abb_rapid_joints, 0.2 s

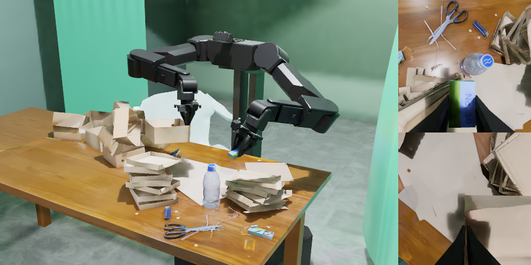R joints -84 13 99 -108 -81 -36 70, 387 53 229, 20 16 -97, 87 -49 9, 2. L joints 28 -57 -22 100 72 18 -73, 462 370 225, 45 -23 -86, -9 -97 21, 30. Camera 1661 1268 843, -70 -63 -34, -67 74 0
T_ROB_R: MoveAbsJ [-84.5,12.8,99.2,-107.8,-80.8,-35.7,70.0], vmax, fine, tool0;
T_ROB_R: g_MoveTo 2.4;
T_ROB_L: MoveAbsJ [28.4,-56.9,-22.2,99.9,71.5,17.7,-72.9], vmax, fine, tool0;
T_ROB_L: g_MoveTo 30.5;

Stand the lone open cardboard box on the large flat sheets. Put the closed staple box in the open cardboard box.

T_ROB_R: MoveAbsJ [-82.8,8.4,100.6,-110.2,-79.8,-38.1,69.8], vmax, fine, tool0;
T_ROB_R: g_MoveTo 0.6;
T_ROB_L: MoveAbsJ [28.8,-58.3,-23.7,100.3,72.2,18.1,-72.0], vmax, fine, tool0;
T_ROB_L: g_MoveTo 25.1;
